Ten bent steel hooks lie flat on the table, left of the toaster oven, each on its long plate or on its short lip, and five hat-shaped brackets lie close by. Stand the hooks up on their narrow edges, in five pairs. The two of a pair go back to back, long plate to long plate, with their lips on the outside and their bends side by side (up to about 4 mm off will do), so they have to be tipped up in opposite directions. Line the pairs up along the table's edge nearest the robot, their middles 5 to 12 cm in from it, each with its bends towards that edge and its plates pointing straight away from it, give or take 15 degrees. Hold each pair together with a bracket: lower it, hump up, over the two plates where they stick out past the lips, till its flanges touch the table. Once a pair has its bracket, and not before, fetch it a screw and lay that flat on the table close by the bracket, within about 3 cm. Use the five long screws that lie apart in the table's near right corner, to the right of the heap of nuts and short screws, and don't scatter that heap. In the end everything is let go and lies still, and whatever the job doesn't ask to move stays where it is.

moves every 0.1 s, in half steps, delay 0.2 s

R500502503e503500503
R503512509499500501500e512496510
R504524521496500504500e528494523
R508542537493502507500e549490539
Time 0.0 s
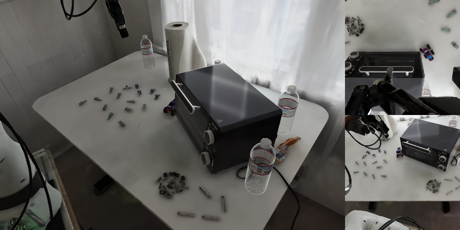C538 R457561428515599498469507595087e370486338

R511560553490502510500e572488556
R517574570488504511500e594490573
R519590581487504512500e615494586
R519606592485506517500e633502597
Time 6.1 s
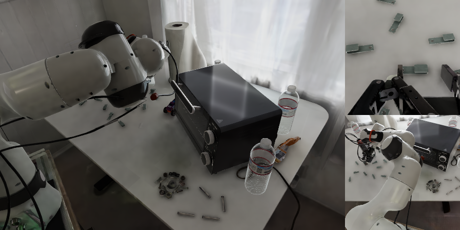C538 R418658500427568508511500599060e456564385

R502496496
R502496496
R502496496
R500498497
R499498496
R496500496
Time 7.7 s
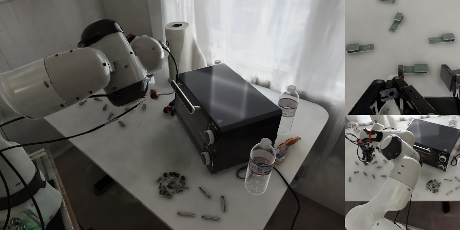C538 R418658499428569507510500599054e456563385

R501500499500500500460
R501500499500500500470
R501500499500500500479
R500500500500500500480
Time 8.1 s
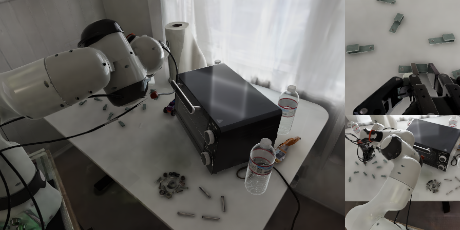C538 R418658499428569507510501599021e456563385

R500500500500500500480
R500500500500500500480
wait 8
R500494500
R500490500
R503472494503498500490
R502456490507496499490
R505444470517488498490
R508440451528480495490
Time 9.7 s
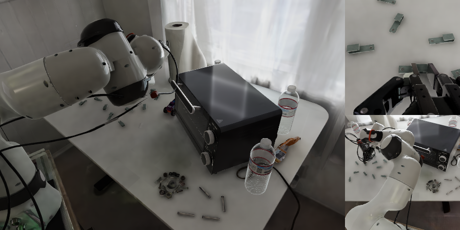C538 R419657499428569507510500599021e457562384

R513452432538472491490
R516466421547468488490
R515478417548466487490
R512482417551464487490
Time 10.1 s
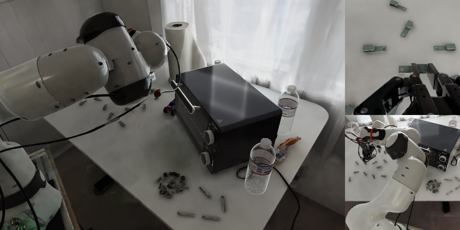C538 R420650493428569509502489599021e461557377

R510482421553464486490
R509480425554462484490
R512478428554462484490
R513476430554462482490
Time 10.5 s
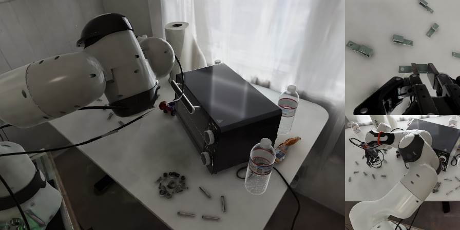C538 R423649480430570512485469594021e466555362

R516476432554464482490e510484400
R519476435554464482490
R520476434553462480490
R523476437553462477490
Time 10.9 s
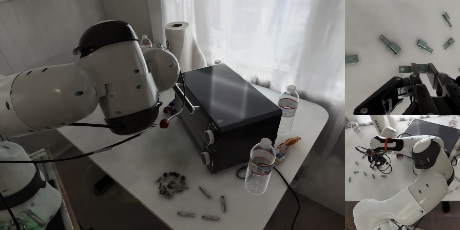C538 R424649468432571516467450580021e468554347

R524476438554462476490
R526476440554464476490
R526476440554464476490
R527476441554464476490
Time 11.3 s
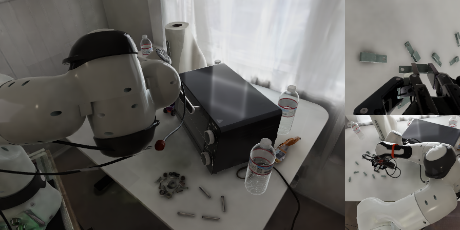C538 R426648456434573520450438560021e468554333

R528476443554462476490
R530476447554462476490
R531478448556462475490
R531478448556462475490
